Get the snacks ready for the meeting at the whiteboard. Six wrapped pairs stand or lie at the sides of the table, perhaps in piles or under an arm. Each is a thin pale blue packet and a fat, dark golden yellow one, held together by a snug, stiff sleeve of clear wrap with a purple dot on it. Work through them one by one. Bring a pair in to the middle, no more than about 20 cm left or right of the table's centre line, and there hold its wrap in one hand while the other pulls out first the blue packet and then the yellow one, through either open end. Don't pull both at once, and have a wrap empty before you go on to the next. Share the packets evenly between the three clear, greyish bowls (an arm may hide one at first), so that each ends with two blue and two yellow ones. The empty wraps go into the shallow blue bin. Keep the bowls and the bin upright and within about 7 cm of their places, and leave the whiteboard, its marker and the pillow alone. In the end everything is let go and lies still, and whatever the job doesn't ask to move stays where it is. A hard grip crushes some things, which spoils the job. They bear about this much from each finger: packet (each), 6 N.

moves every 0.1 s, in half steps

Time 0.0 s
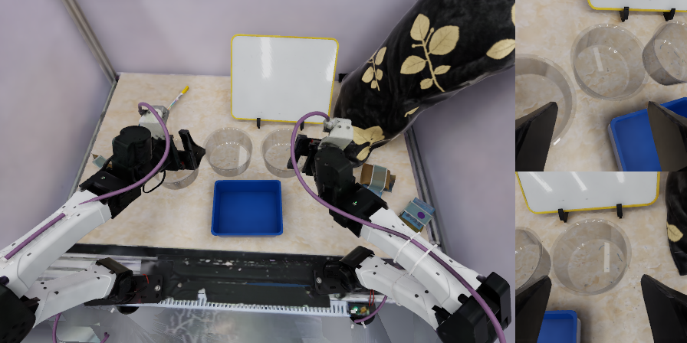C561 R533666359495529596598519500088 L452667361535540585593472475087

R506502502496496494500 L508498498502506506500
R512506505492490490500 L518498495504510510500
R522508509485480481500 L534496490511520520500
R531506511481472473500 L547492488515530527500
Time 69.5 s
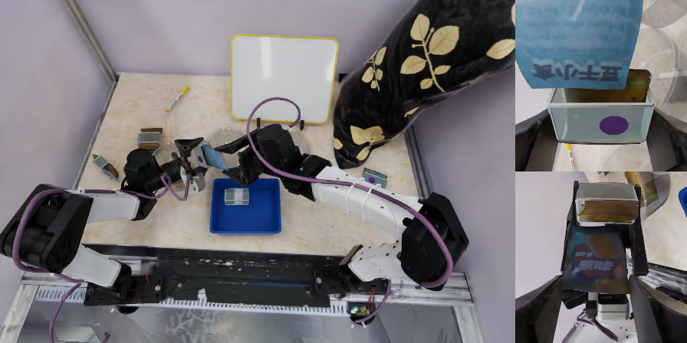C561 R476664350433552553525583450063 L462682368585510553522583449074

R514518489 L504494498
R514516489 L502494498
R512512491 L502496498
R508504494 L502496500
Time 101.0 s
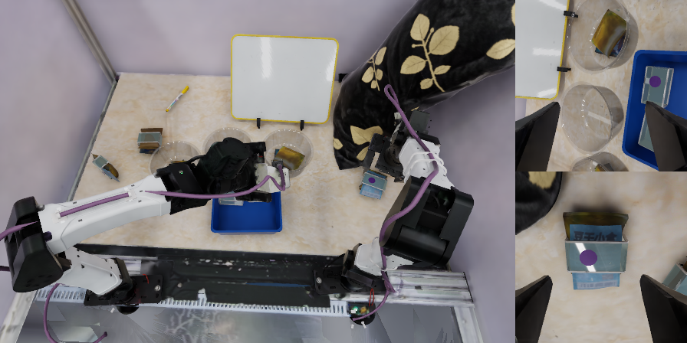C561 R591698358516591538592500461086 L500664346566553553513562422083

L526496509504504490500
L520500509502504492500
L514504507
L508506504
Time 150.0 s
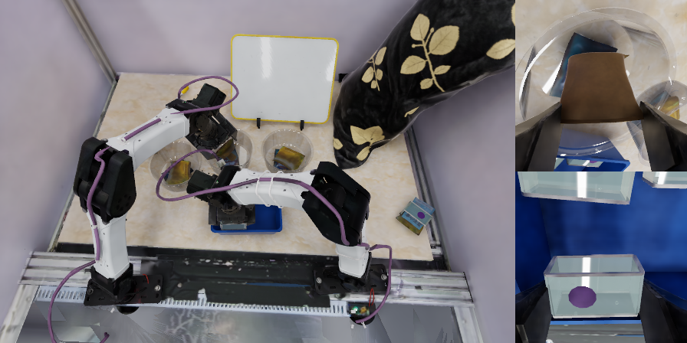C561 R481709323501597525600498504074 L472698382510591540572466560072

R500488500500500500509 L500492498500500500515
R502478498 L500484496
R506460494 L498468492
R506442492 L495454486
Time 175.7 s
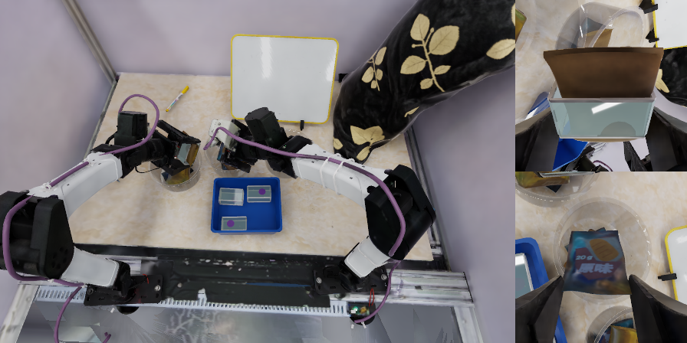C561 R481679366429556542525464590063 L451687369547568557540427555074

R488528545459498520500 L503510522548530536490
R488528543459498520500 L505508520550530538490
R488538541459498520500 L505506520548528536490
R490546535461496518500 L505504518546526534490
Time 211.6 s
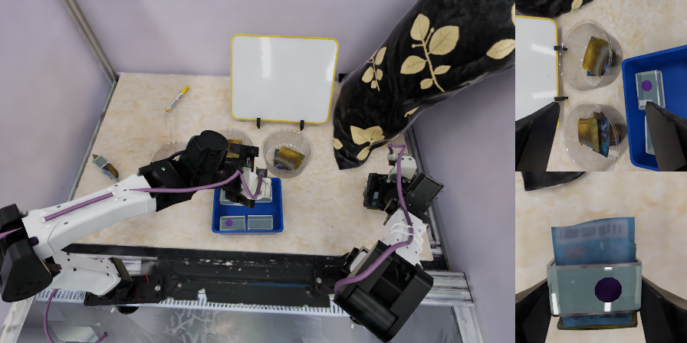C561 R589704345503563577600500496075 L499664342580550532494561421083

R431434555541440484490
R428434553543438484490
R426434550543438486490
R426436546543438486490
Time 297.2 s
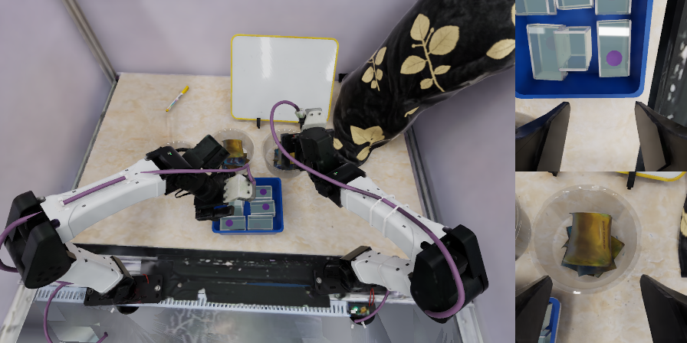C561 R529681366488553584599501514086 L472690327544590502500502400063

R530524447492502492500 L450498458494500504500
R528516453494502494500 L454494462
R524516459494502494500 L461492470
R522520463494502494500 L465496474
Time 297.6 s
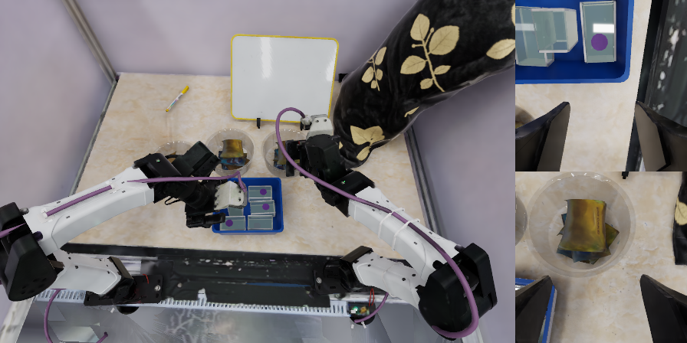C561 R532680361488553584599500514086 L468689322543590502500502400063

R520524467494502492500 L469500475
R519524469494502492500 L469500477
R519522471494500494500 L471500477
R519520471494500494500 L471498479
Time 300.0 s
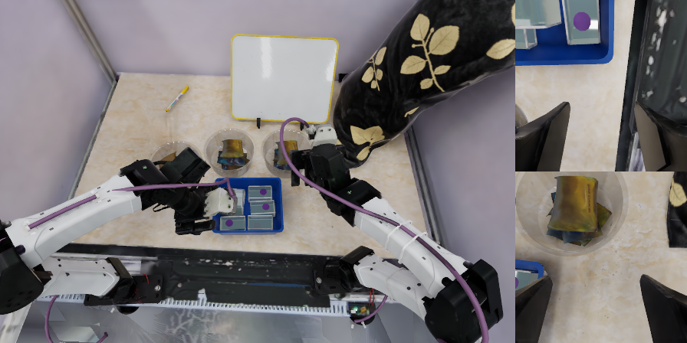C561 R535683355490556582599498513086 L462689318542591500500500400063

hold
hold
hold
hold
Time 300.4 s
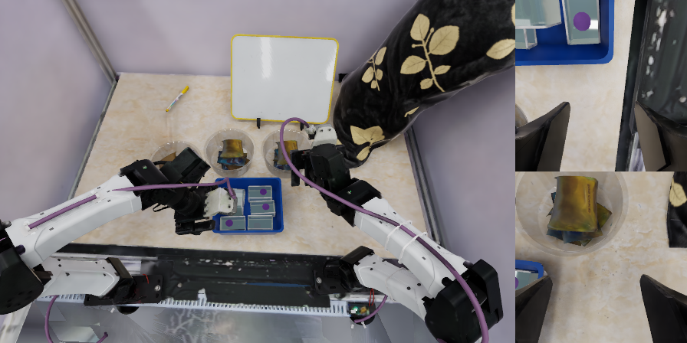C561 R535683355490556582599498513086 L462689318542591500500500400063

done
